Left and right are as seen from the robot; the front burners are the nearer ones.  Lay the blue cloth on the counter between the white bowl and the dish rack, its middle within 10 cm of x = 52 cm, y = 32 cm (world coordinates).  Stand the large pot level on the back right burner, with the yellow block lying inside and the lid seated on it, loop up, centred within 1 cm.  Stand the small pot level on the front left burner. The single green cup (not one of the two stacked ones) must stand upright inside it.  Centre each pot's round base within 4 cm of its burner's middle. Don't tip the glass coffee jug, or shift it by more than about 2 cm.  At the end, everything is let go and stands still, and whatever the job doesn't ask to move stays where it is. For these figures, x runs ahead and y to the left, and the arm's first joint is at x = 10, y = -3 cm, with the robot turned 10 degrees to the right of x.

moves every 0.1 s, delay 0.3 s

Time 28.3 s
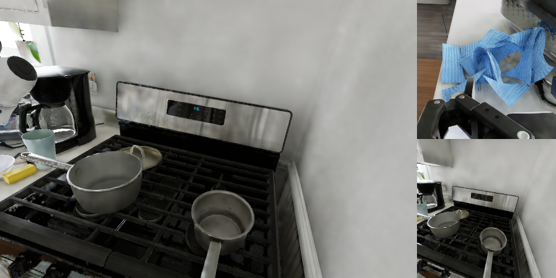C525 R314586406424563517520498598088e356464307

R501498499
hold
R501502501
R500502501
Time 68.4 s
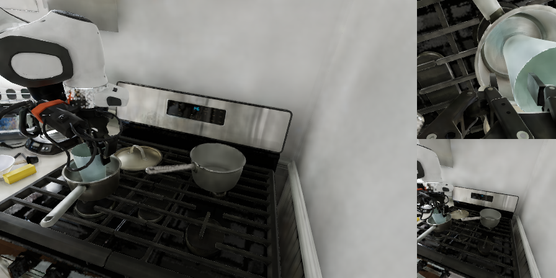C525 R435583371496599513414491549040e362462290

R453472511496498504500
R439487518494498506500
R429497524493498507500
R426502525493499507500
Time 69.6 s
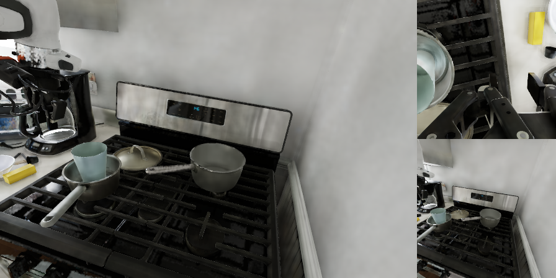C525 R389569387482598504410482539040e352461284

R467537517497503501500
R471541514498503501500
R476544511498503500500
R478546509498503500500
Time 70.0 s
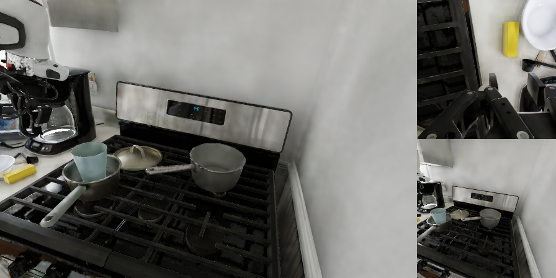C525 R374577392477597500410479537040e353461289

R480548509498503500500
R480549508498503500500
R482543508498503500500
R484538507498503500500
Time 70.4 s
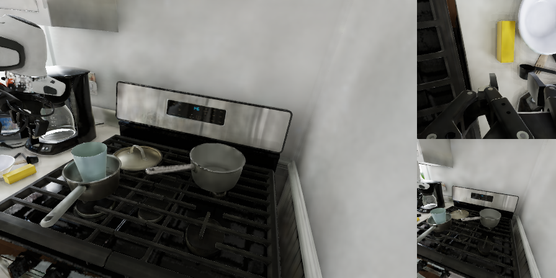C525 R367590395477597500410479537040e356462297

R488524506498503500500
R492513505499503500500
R494504505499503500500
R495500504499503500500
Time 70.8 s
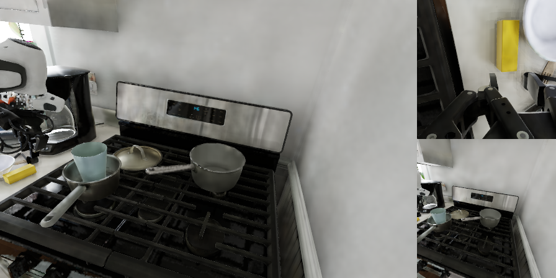C525 R363602396477597499410479537040e360464306

R494499504499503500500
R494499504499503500500
R495499504
R496499503
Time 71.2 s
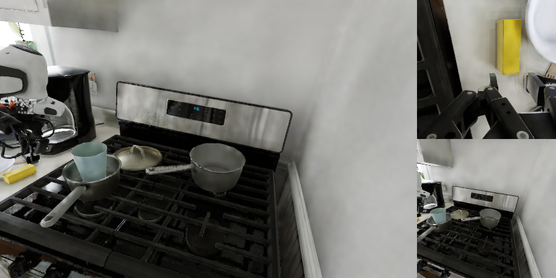C525 R363605396477597499410479538040e361465308

R498500502
R500500501
hold
hold
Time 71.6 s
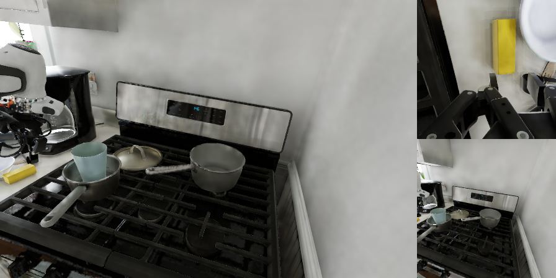C525 R361604397477597499411479540040e360465308

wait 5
R499510499
R496521499500498500500
R494529500
R492535501
R492533501
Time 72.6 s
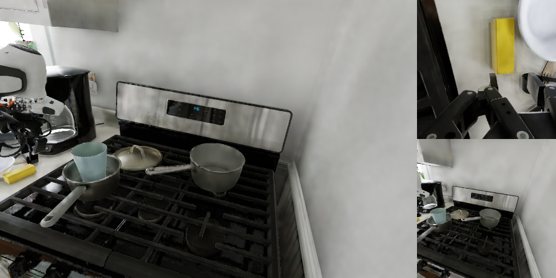C525 R361605397477597499411479540040e361465309

R493529501
R495521502
R497516502
R498510502
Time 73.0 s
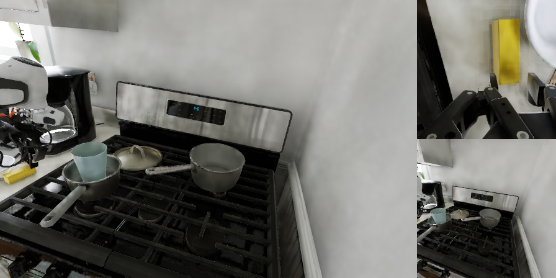C525 R359614397476597498411479541040e363468315

R499508503
R499505503
R499505503
R499503502501498499460
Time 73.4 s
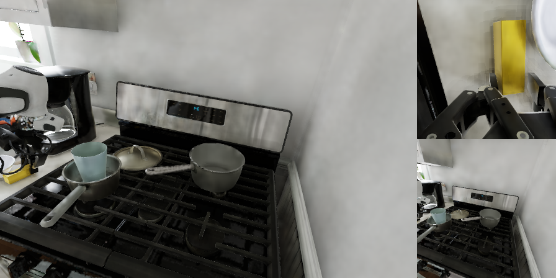C525 R358619397476597498411479541040e365470319

R500502502501498499460
R500502502501498499463
R500502501501498499469
R500502500501498499470
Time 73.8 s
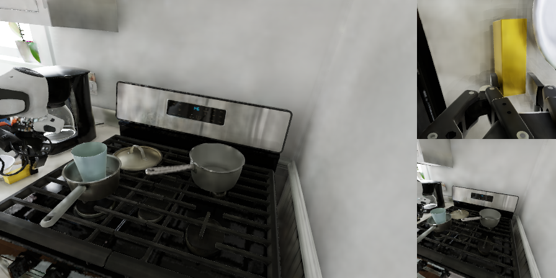C525 R358620397476597498411479541034e365470320

R500502499501499499470
R500502499501499499470
R500503499
R501503498
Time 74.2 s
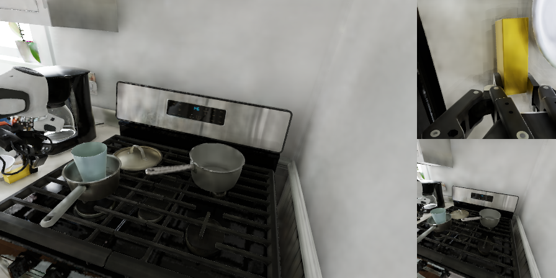C525 R358619398477597498411479540030e365470320

R501503498
R501503498
R505493497
R509484496500502499490
R514471496
R519460495501504498490
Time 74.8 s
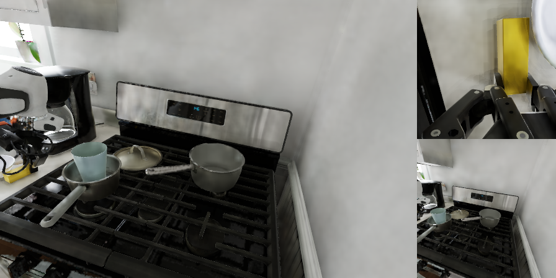C525 R358619398477597498410479539029e365470320

R526447496500504498490
R530439496500505498490
R533435498499506498490
R534435500499507498490
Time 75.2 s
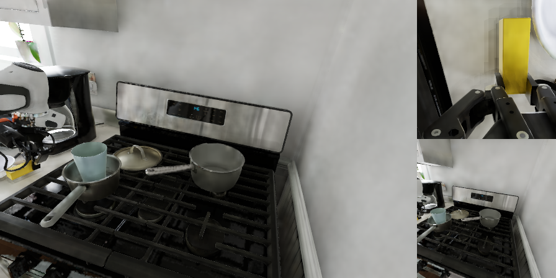C525 R361615399478598500411480540027e364468317

R528445500499506498490
R522456499499505498490
R512471496498504499490
R506482495497503500490
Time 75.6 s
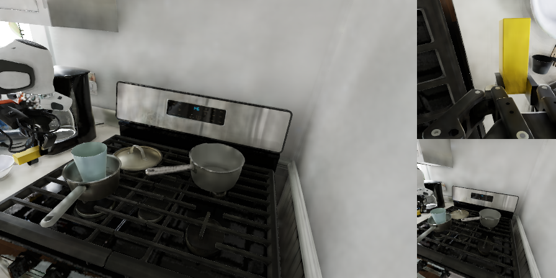C525 R370600401480598503412481543027e361465307

R503488494497502501490
R502490494497502501490
R502490495498502501490
R502490495
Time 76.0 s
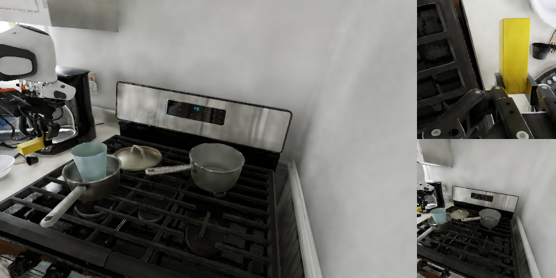C525 R374593402482598504412482545027e360463303

R502491496
R502492497
R501495498
R500498499
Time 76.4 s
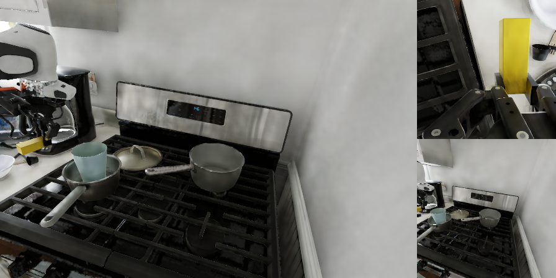C525 R374593401481598503413482545027e360463303

hold
R499502500
R499502500
R499502500
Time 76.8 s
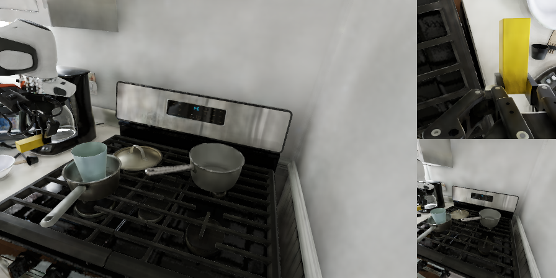C525 R374590400481598502413482547027e359463301

R499502500
R499502500
R499502500
R499502500
R499502500
R499502500
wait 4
R512497504500501499490
R525494507501503498490
R547489512501505497490
R565485516501507497490
R577484518500508496490
R580484518499508497490
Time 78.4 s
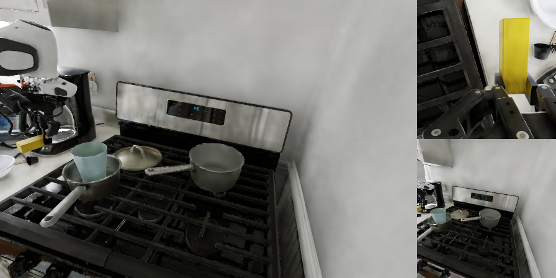C525 R377590400482598502414483547027e360463302

R580485518499508497490
R579486517499508498490
R579487516499508498490
R580487515499507498490
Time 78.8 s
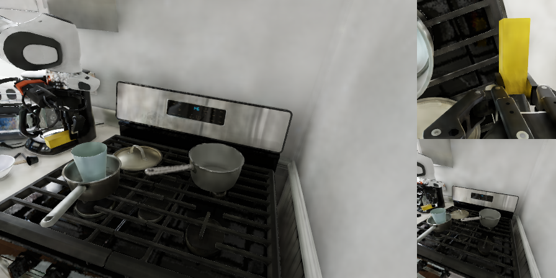C525 R398585404488599506417487554027e364464304

R581488513499507497490
R581489512499507497490
R582491511499507497490
R582492510499507498490
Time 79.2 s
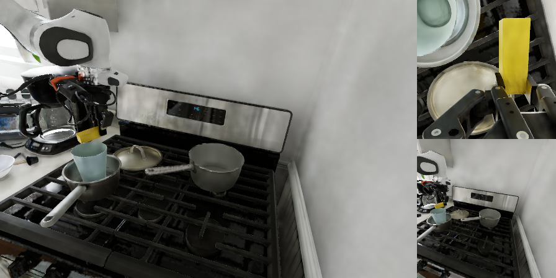C525 R421581408492599508422489561027e371466308

R583492509498507498490
R584493509498507498490
R585493508499506497490
R585494507499506497490
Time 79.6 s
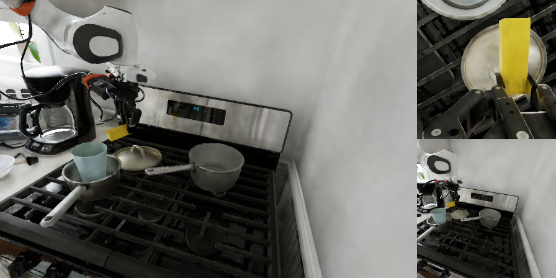C525 R445577410497600509427492568027e379471314

R585497502499506497490
R585499499499506497490
R585501493499506497490
R585503488499506497490
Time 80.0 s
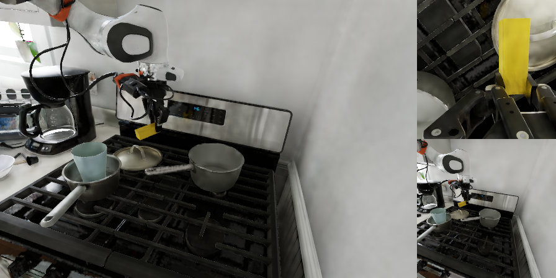C525 R468574411502599510433494574027e388477319

R584506483499505497490
R583508480499505497490
R574518481499503498490
R566527484499502498490
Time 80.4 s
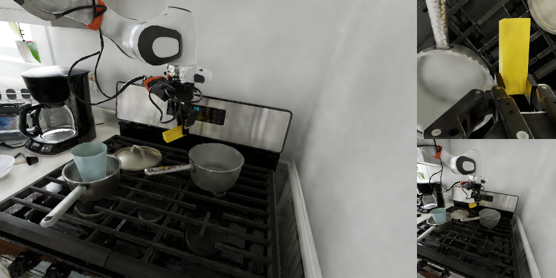C525 R492573407507599510440496580027e398486323

R548546492
R534561499
R521565505
R515562508501497500490
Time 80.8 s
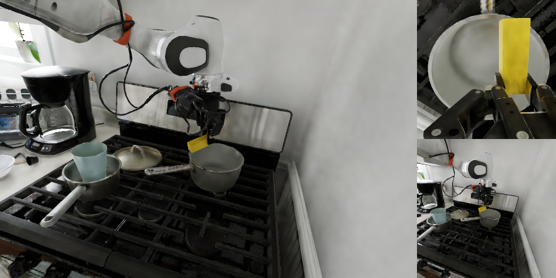C525 R512577400511599509446499584027e407497325

R512549507502497500490
R510537506502497500490
R508524505502497500490
R508517504502497500490
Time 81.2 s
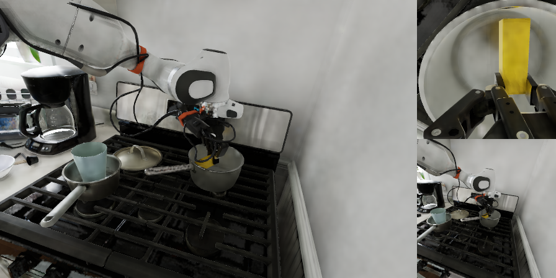C525 R517596400511599507447500585027e413507328

R507512503502497500490
R506510503502497500490
R506507502502498500519
R505505502502498500519
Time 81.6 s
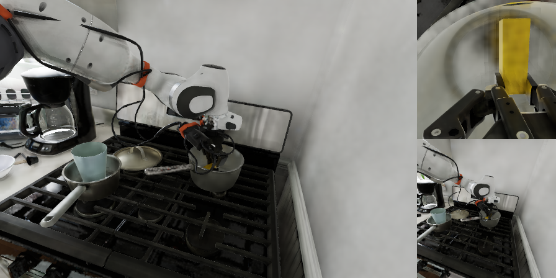C525 R518604400511599507446500584027e415512329

R505504502502498500519
R505504502502498500513
R505504501502498500500
R504504501502498501500
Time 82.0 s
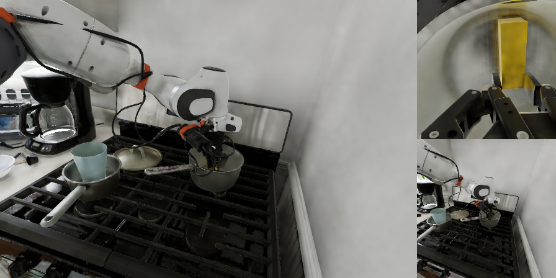C525 R519605401511599507446500584037e415513330

R503503500
R502502500
hold
hold
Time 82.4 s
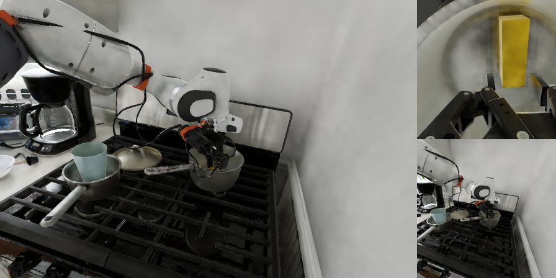C525 R519606401511599508446500584046e415513330

R498499501
R498499501
R497487499
R497475498
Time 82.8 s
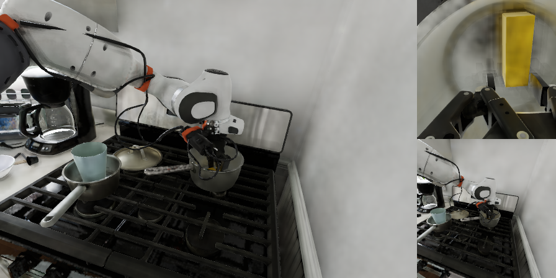C525 R520606401511599509445498583046e416515329

R495454496
R492436493
R487431495
R483434497498500500500
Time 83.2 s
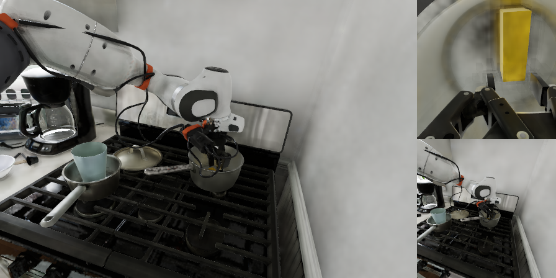C525 R521604402511599510445498583046e416514329

R473455510496500495500
R464474521493499490500
R454493531490500486500
R450502536488501482500
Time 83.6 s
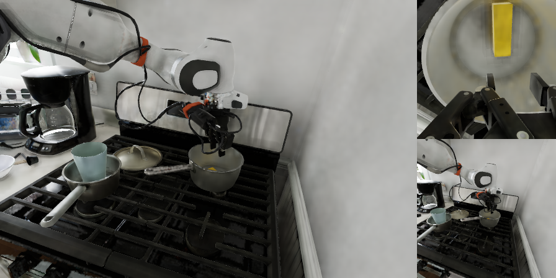C525 R520585403512599511444497583046e413507328

R456504528490502483500
R465502517492502485500
R481499500495502490500
R493496488496503494500
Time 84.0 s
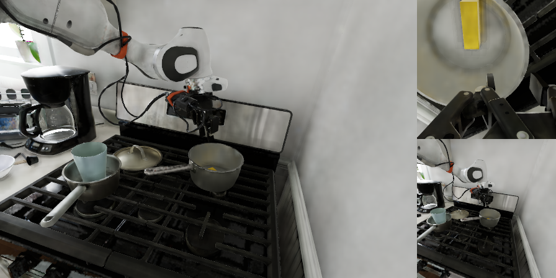C525 R508581417524597505441510580046e405501333

R500494483498503496500
R501493484498503497500
R499494487499503497500
R497495489499503498500
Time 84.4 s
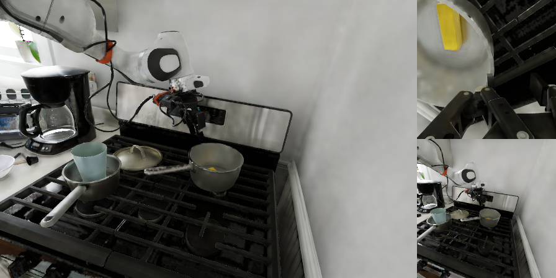C525 R502583423532595501442519579046e398499337

R496498490499502498500
R495501492
R495504494
R496505497
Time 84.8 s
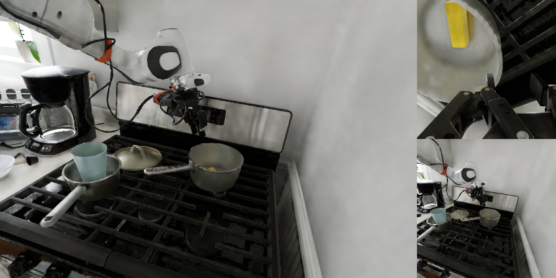C525 R503581421534594500444520580046e398497336

R499504499
R501502500
R502500501
R502499501
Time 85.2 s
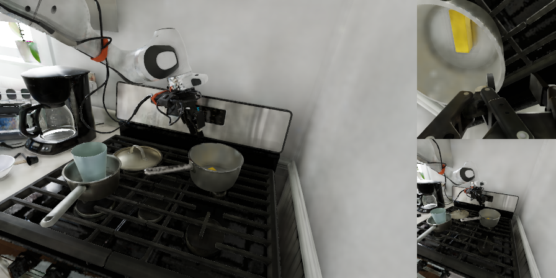C525 R501581419534594499444521580046e396495335

R502499502
R502499502
R502499502
R502499502
R502499502
R501500502
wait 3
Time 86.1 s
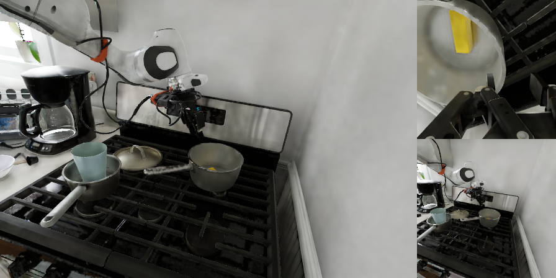C525 R501581419535594499445521581046e396495335

R500505498500495501500
R499508496500490501500
R499514493500482501500
R497520490500476501500
R497525489500479501500
R497526489500484502500
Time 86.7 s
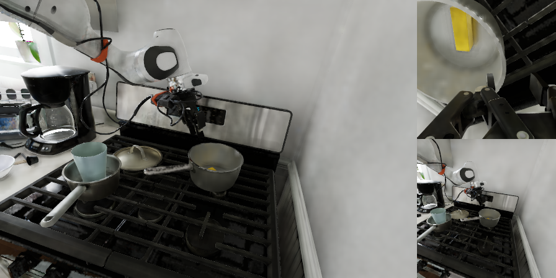C525 R502581419535594500441522578046e397495335

R497524493500490502500
R499522498501494501500
R501519501501496501500
R502517502501497501500
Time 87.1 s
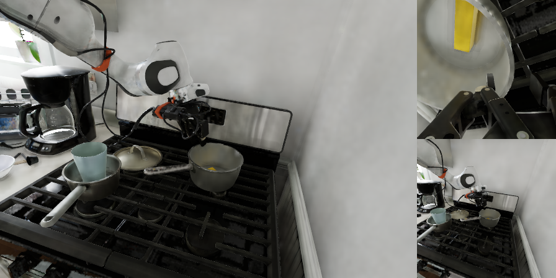C525 R504589416534594505429522567046e399495333

R502514502501497501500
R503511503501497501500
R503507503502498501500
R503506504
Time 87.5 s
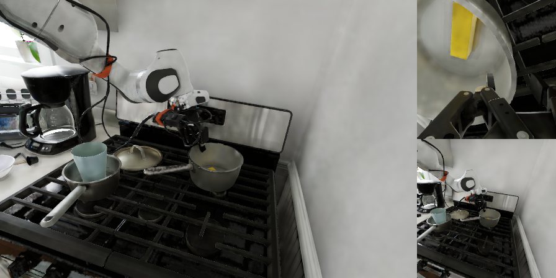C525 R504594416534594506427522565046e400497333

R503504504502498500460
R502503504502498501460
R502503503501498501460
R502502503501498501466
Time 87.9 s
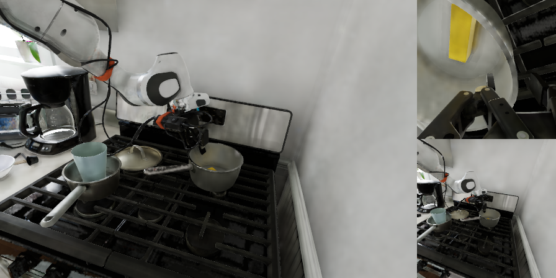C525 R504596416534594506427522565045e401498334

R502502503501498501475
R501502502501498501484
R499503503501499501492
R499502503501499501492
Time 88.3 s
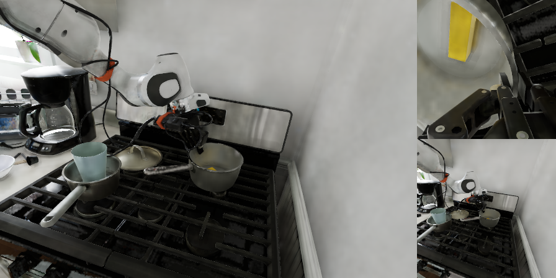C525 R505596416534594506427522564013e401498334

R499502502501499500492
R499502502
R499502502
R499502501
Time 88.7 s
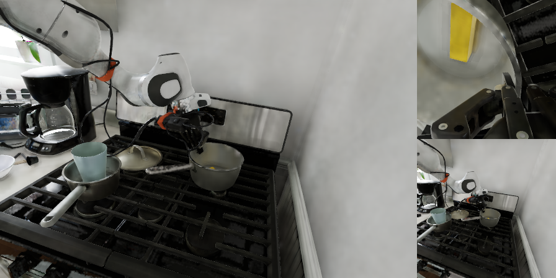C525 R505596416533594507426521564008e402498333

R499502501
R499492500500503500492
R498482499500506500492
R507480500500509500492
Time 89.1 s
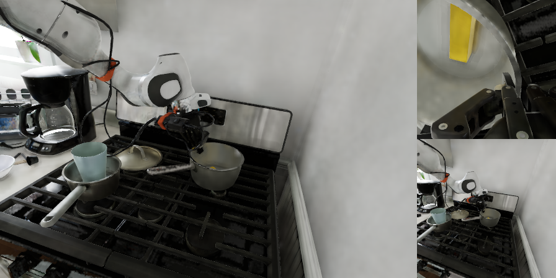C525 R505596416533594508426521563008e402498333

R515477502500512500492
R526478503499514500492
R534480504499515499492
R534487503498513498492
R532492502498510497492
R524495500498508497492
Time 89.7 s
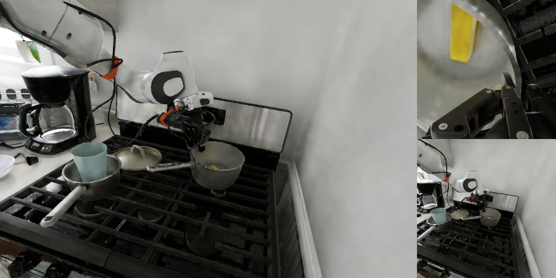C525 R507595418532595507430519569008e403501335

R517497498499506498492
R511496496499505499492
R508496494498505499492
R507496493498505499492
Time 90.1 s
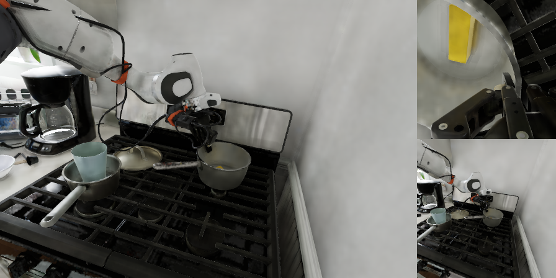C525 R514596420533594505434519573008e406509337

R506497492498505499492
R506497492498505499534
R505497492498505499534
R505497492498505499533
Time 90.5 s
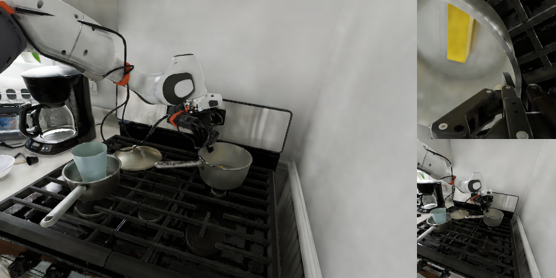C525 R515596420533594505434519573008e407511338

R505496492498505499524
R504494493498505499515
R503493494498504499507
R501494496498503499500
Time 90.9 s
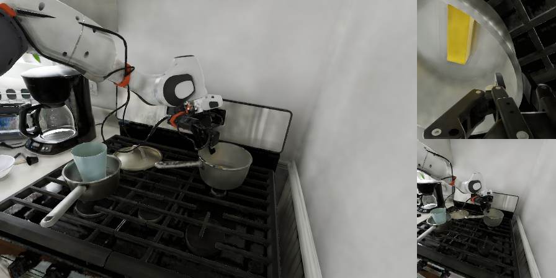C525 R515597420533594504435519573031e407512338

R499497497
R498499498
R499500498
R499500498
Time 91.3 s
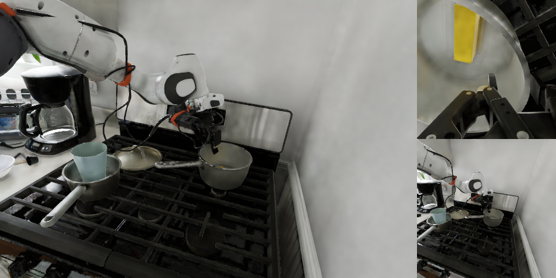C525 R516596419534594503438520576042e407512338

hold
hold
R495489498501504500500
R491478498502509500500
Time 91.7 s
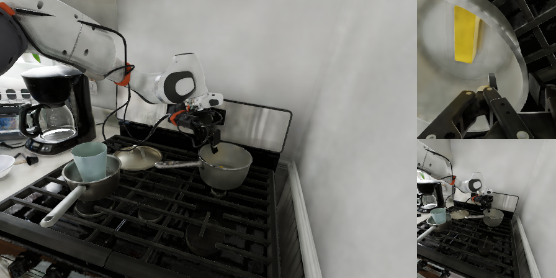C525 R516595419534594502438521576042e407512338

R478463499504516500500
R465451499504521500500
R446457499505525500500
R432467497505528500500
